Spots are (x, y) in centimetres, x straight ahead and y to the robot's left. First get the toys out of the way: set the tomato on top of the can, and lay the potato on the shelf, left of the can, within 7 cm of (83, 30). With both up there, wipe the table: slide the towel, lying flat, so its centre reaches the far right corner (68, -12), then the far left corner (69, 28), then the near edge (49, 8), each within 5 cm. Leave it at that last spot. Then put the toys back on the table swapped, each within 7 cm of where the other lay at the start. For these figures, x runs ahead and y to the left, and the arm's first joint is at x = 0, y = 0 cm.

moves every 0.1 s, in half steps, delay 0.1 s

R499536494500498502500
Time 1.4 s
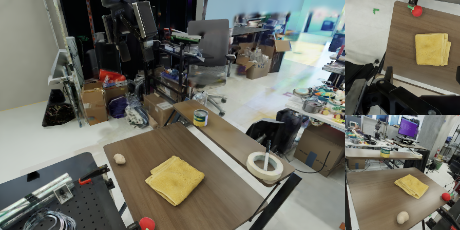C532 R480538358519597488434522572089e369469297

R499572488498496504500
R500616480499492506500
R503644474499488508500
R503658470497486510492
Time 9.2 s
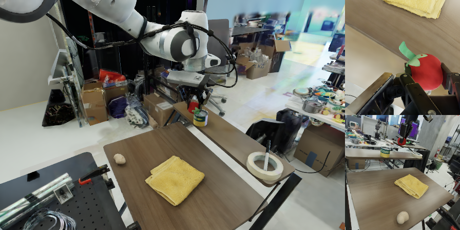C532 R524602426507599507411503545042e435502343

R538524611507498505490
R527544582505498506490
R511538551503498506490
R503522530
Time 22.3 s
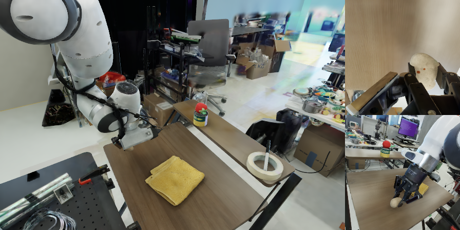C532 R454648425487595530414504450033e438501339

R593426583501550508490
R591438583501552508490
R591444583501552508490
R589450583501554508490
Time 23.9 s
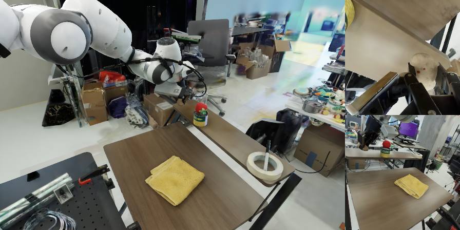C532 R513622475520591536410502544033e430525364

R527550525501508506490
R514544515501504506490
R507536505
R504524502
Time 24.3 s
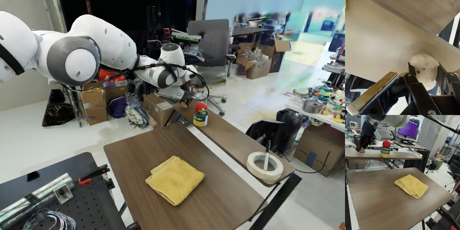C532 R516628479521591536412502547033e432536367

R502514498499500506490
R502510496497500506490
R499508494497500506490
R499508492497500506490
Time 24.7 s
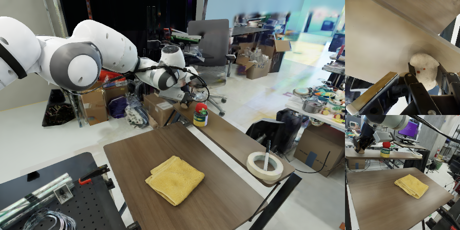C532 R517629479521591537412502547033e432539367

R497510492497500506490
R499508494
R500506496
hold
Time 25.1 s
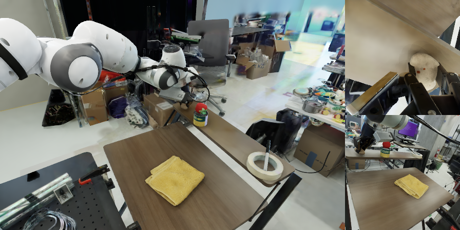C532 R517630479519592535412501547033e432540367

hold
hold
hold
hold
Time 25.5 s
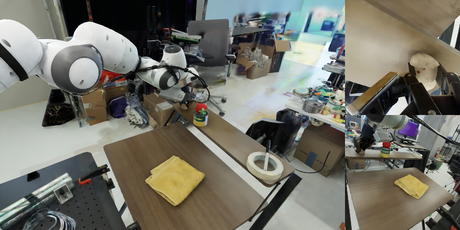C532 R517630479519592535412500548033e432540367

R500500498500498500533
R500500500500498500533
R498500500500498500533
R498500500500500500524
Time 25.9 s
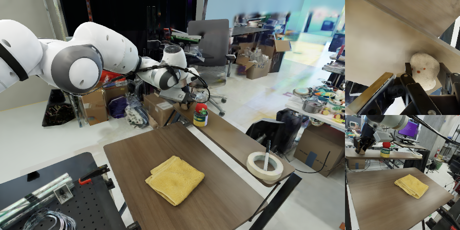C532 R517630478519592535412500547051e432540367

R498500500500500500514
R498500500500500500505
hold
hold
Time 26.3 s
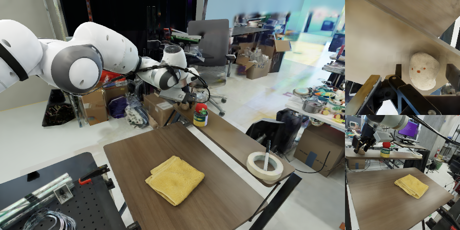C532 R517630478519592535412500547066e432539367

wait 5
R495482492
R491464487
R483430472500502500500
R475400456498506502500
R466378429496514504523
R458370404495522507523
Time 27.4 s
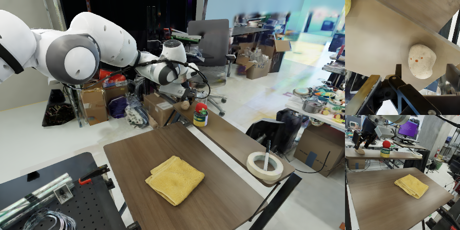C532 R516620477519592535412500548069e431529365

R452388368493530509520
R445410341493536509510
R443452321491542511500
R442484311491546511500
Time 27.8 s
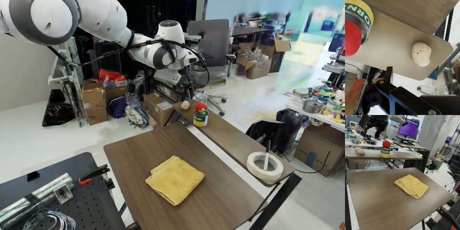C532 R513605461519594530419498559089e426509359

R444518315493548511500
R447540323493550509500
R452556334495550509500
R457564344495552509500
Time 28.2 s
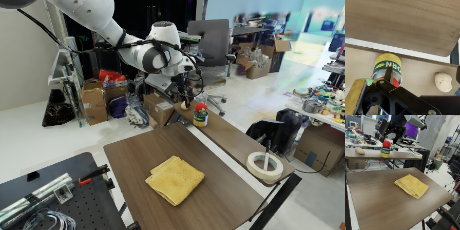C532 R508611436519596520434498575089e421496352

R465572355495550509500
R470576364495550507500
R475582374497548506500
R478586382496548504500
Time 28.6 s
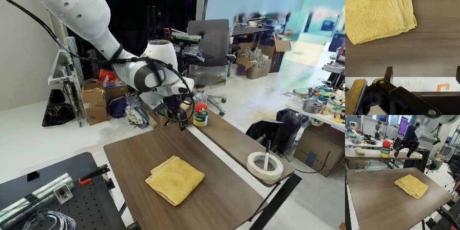C532 R504625414516598510453498588089e420493350

R482592389496546504500
R489600395496542502500
R494606406498538502500
R499610414498534500500
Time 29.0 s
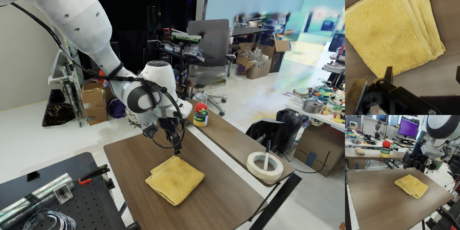C532 R500640397513599504471500596089e422496351

R503594435500526500500
R506580457502522498500
R506548483504516498500
R506522499504510496500
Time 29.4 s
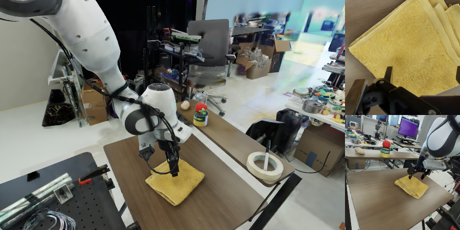C532 R499653387511599500480502598089e427501352

R507504511506508495500
R510498515506506495500
R509496513506506495500
R511496511504506496500
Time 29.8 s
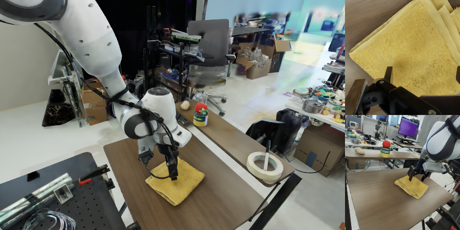C532 R499654387512599501481502598089e428503353

R509498507504506496500
R507500505
R502500504
hold
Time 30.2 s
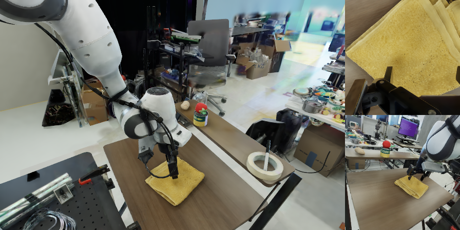C532 R500654388513599502484500599089e428503353

hold
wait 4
R500522502
R503540508498502500500
R503552508
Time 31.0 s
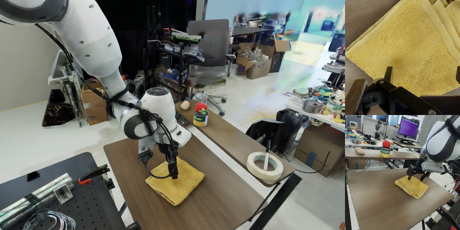C532 R500655388513599502484500599089e429504353

R507556507
R509548505
R509540505
R509530505
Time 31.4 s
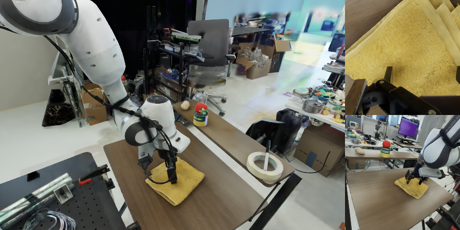C532 R500663388513599501485501599089e430509355

R509522505
R506516503
R504516502
R502516502
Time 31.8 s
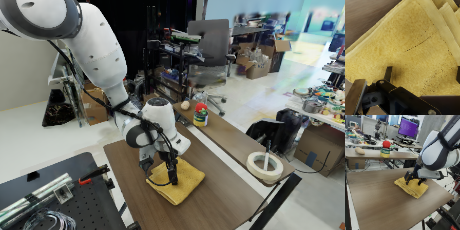C532 R501664389514599501485501599089e432510356

R502516502
R502516500
R502516500
R502516500
R502516500
R500516500
R500516500
R500514500
R500514500
R500516500
R528506483
R559496466
R591498444
R611500430
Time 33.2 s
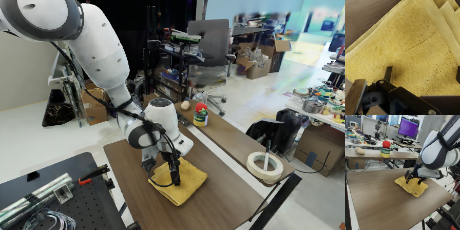C532 R507663386515599502487500599089e434512353

R617502425498494504500
R617502429499492506500
R614502436499492506500
R612502440499492506500
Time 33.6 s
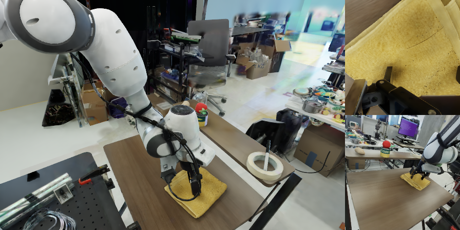C532 R525663374516599502488500599089e443516346

R595502452499492506500
R581502463499492506500
R548502483498492504500
R524502497498492504500
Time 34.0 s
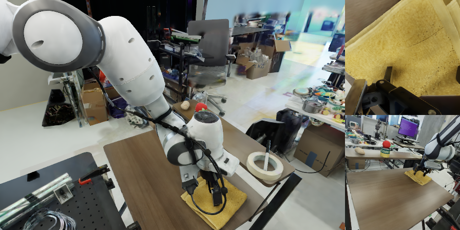C532 R539663365516599502489500599089e448520341

R505502506499492506500
R497500508497492506500
R494500505497492506500
R492500505497492506500
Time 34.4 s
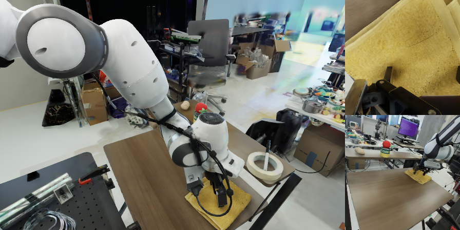C532 R540663366515599502488500599089e449521340

R494500503498492504500
R494500503498494502500
R496500500
hold
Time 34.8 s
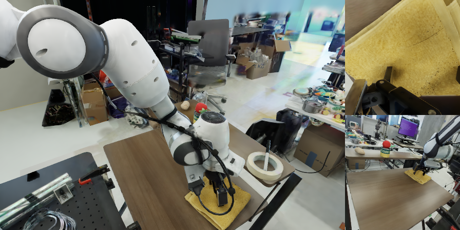C532 R540663366514599502485500599089e449522340

hold
hold
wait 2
R483500528
R466500558
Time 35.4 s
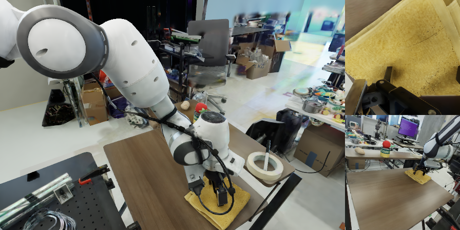C532 R539663367513599502484500599089e449522341

R445500590
R433500610
R426500614500506500500
R425500610498508500500
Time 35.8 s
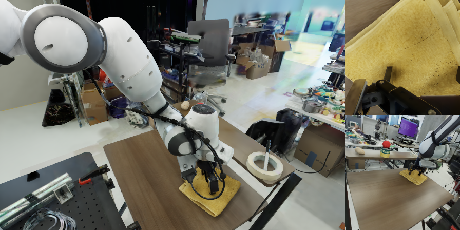C532 R531663384513599503481500598089e445521348

R426500604498508500500
R430500602498510500500
R432500602500510500500
R437500605500508498500
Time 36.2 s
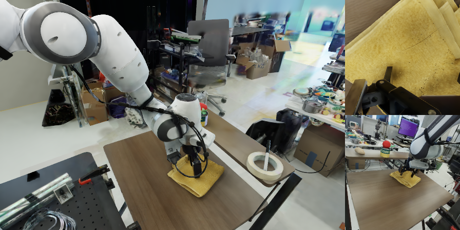C532 R519663402512599502481500598089e437522356

R441500607500508498500
R445500610500508498500
R447500612498508498500
R450500614498508498500
